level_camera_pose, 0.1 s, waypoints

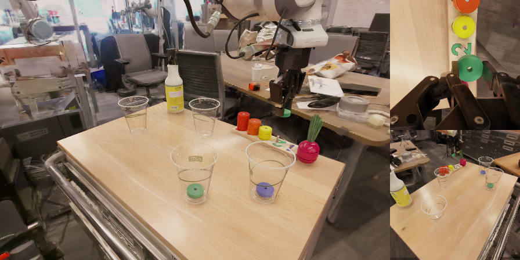R 232 236 548, 2 100 1, 74 -2 67, 36. Camera 355, -1 47 88, 100 2 0
R558559387502600501574498567036

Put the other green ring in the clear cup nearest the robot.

R546551377500600500574500567028
